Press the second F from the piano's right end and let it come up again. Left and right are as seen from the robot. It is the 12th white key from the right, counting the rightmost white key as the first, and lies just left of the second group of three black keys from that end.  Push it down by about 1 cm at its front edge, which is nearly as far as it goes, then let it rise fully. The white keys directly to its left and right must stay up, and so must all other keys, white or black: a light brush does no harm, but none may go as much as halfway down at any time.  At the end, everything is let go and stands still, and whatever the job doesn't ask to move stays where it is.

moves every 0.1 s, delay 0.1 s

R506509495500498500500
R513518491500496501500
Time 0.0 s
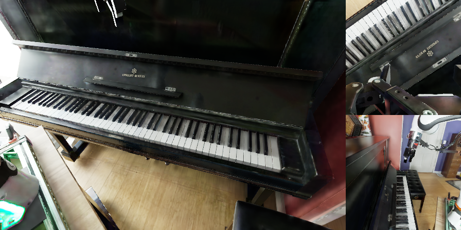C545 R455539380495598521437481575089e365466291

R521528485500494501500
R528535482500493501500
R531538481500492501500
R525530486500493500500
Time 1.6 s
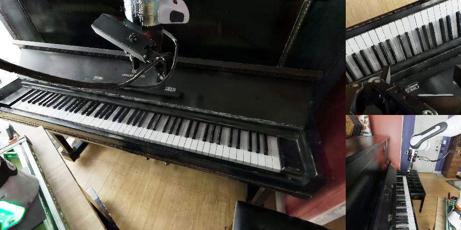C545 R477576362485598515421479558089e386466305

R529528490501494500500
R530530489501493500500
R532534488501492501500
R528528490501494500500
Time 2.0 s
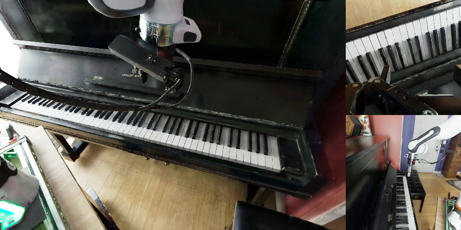C545 R482584358483598514418478553089e392467309

R529531490501494500500
R530533490501493500500
R532536488501492500500
R528529490501493500500
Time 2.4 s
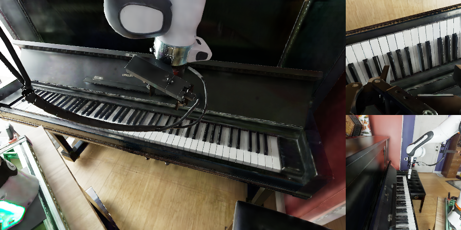C545 R488595354480597513415477547089e401471316

R528532490501493500500
R529534491501493500500
R530538490501492500500
R527531492501494500500
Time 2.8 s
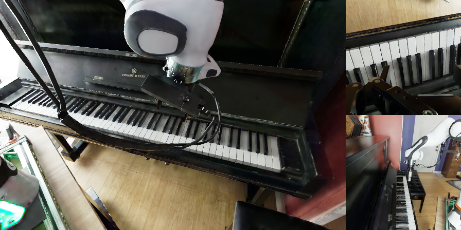C545 R493605350478597511413475542089e409476320

R526534492501494500500
R525533494501494500500
R524532495502494499500
R522529497502494499500
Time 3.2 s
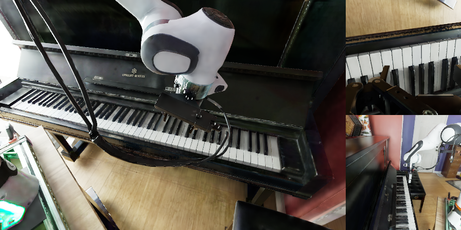C545 R497615346476597508411475537089e417481324

R520524498502495499500
R518519500502496499500
R516515501502497499500
R515513502502497499500
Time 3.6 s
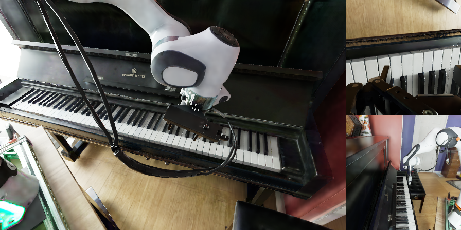C545 R500622345475597507410474534089e422486326

R513511502502497499500
R513510502502497499500
R512510501502498499500
R512510501503498499500
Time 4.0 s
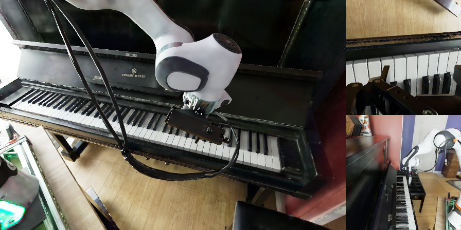C545 R501625344474596506409474532089e424488327

R512508501503498498500
R511505502503499498500
R510502503502499498500
R509500504
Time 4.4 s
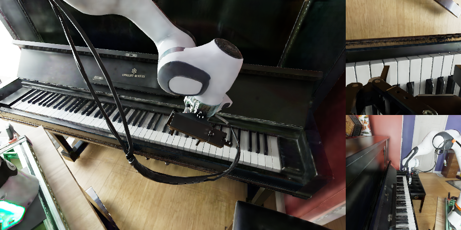C545 R501627344474596506409473531089e425489328

R509500504
R509500503
R507500502
R505501501
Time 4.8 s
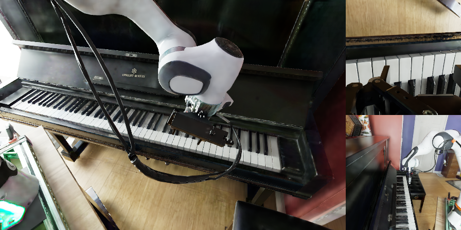C545 R503627344475597507408474530089e426489328

R503501500
hold
hold
hold
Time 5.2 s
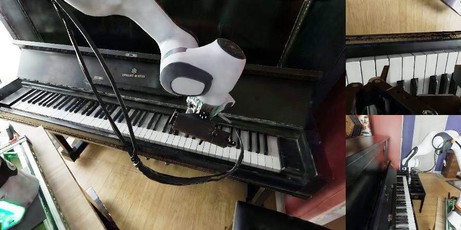C545 R504627344475597507408474530089e426490327

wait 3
R500507505
R500514511
R500521513
R501525512
R501520507
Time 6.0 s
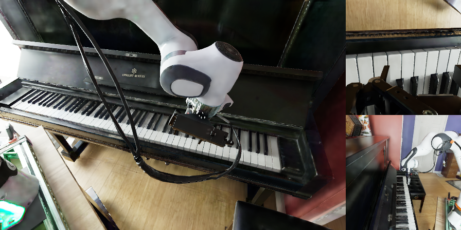C545 R503631348476597508408474529089e428492329

R502517503
R502515501
R502510500
R502510500
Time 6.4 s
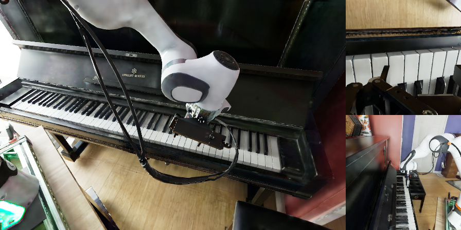C545 R504636348475597507408474530089e430495330

R502509500
R501510500
R501508500
R501508500
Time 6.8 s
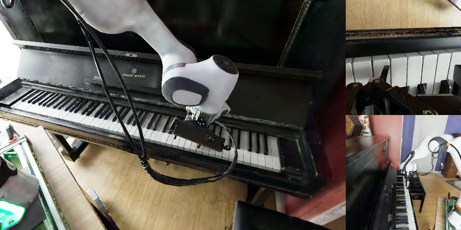C545 R504639348476597507408474530089e431496331

R501508500
R501510501
R501508500
R501506500
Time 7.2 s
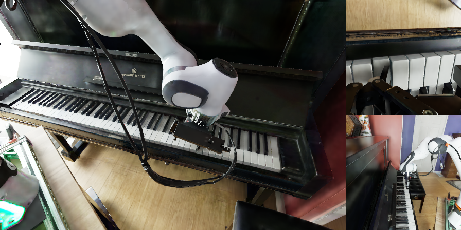C545 R504641348476597507408474530089e432498331

R501503500
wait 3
R500495500
R500489500
R499478499
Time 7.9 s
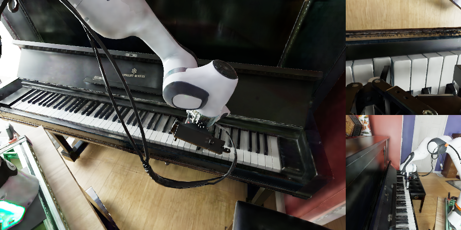C545 R504641349476597508408475530089e432498331

R498467498
R494451491
R489438484
R483433474
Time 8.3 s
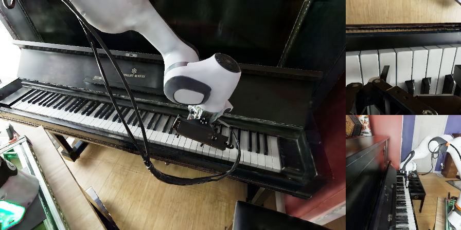C545 R507634349478597509407476529089e430494329

R477433468499501503500
R474446470498501503500
R473458473498501503500
R474473481498500503500
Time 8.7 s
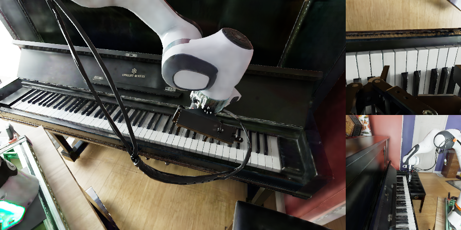C545 R507619342478597510407476530089e424487325

R476484488498500503500
R479490492498500503500
R481492493498500503500
R483491493498499503500
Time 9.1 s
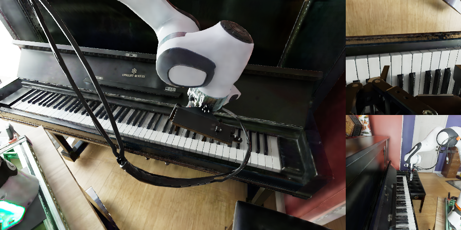C545 R505617341478597510408476530089e422484323

R484491494498499503500
R487490495498500502500
R490492496
R494494498
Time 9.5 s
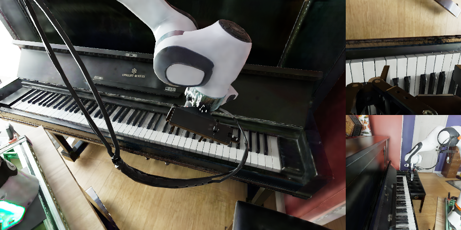C545 R502615339476597509408474529089e420483322

R497498500
hold
R501502501
R502503500
